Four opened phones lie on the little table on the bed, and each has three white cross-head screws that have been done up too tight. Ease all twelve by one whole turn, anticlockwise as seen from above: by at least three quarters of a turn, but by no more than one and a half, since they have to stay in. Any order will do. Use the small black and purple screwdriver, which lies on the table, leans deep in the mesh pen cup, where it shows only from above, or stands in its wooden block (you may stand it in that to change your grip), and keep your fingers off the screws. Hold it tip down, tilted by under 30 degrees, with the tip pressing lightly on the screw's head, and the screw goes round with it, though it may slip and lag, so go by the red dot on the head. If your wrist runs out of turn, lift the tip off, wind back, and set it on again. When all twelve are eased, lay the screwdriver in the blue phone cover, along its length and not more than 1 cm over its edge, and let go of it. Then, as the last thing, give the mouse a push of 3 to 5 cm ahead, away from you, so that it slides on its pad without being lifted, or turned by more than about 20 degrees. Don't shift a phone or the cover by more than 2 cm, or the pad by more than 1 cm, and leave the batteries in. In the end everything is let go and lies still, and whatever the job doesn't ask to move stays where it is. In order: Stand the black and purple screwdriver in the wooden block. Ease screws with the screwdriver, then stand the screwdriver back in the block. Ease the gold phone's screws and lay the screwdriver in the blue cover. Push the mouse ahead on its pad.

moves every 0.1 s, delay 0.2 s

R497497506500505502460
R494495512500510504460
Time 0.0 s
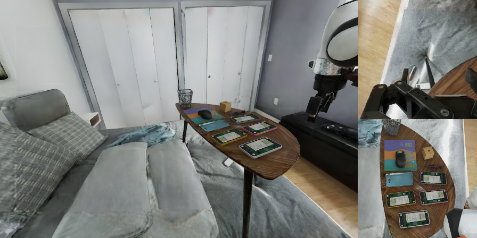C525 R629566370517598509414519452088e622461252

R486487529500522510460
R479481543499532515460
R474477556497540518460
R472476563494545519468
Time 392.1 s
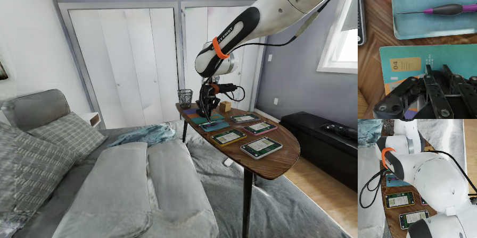C525 R536582424499600502404499471022e590474324

R498503506
R499502504
hold
hold
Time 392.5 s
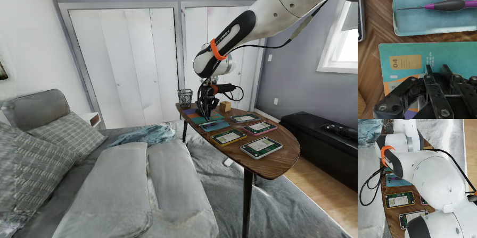C525 R536584426500600500404500470022e589476326

R501498498
R501498498
R501498498
R501498498
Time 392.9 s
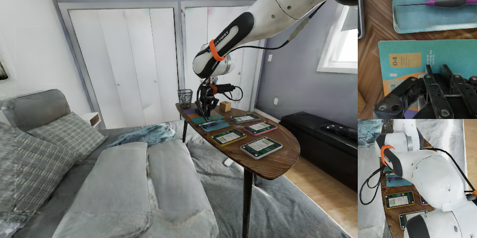C525 R535584426500600500405500470022e588477327

R501498498
R501498498
R501498498
R501498498
R501498498
R501498497
R501499497
R501500497
R501501497
R501501498
hold
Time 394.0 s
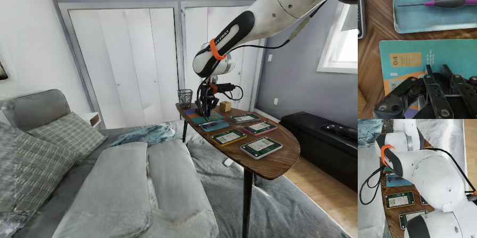C525 R536583426500600500405500470022e588476326

hold
R501499498
R501498495
R502491491
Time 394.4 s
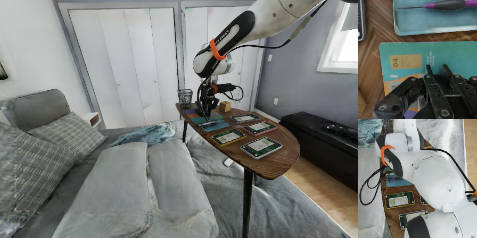C525 R536583425501600500405500470022e589476326

R504483488
R504469488500500500538
R505457489500500500538
R505450491500500500535
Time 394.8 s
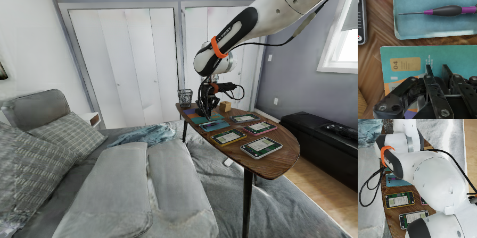C525 R536580423500600500405500470025e590473323

R504448492501500500526
R503458495501500499518
R502468497501500499509
R502483501
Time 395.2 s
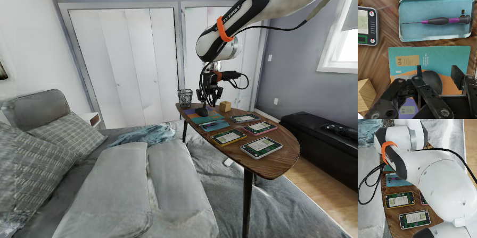C525 R537565420499600500405499470060e593469318

R501494504
R501500505
R500502506
R500502506
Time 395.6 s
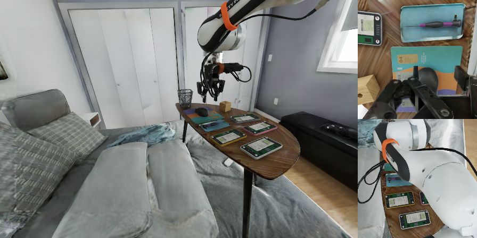C525 R538560418498600500405498470061e595467316

R500502506
R499502506
R498502505
R498501505
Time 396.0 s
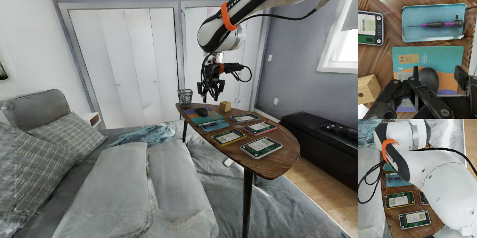C525 R538561419499600500405500469061e595467316

R498501504
R498500503
hold
hold
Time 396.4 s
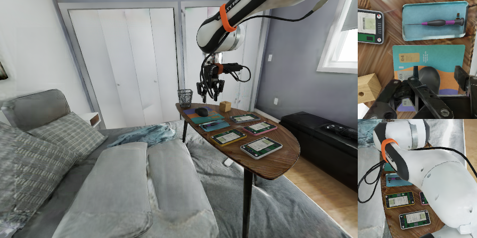C525 R538561420500600500405500470061e594468317

hold
hold
hold
hold
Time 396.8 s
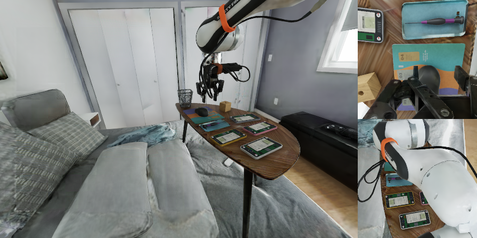C525 R537561420500600500405500470061e594468317

hold
hold
hold
hold
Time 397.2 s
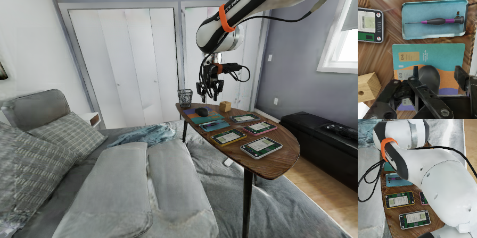C525 R537561420500600500405500470061e594468317

hold
hold
hold
hold
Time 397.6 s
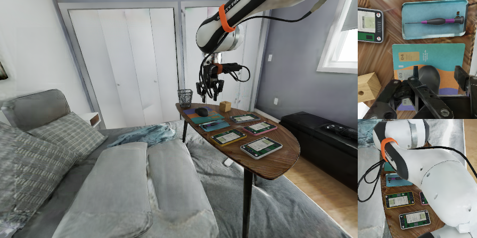C525 R537561420500600500405500470061e594468317

hold
hold
hold
hold
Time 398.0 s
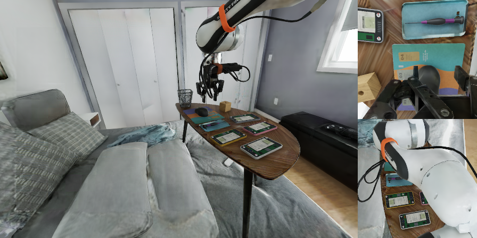C525 R537561420500600500405500470061e594468317

done
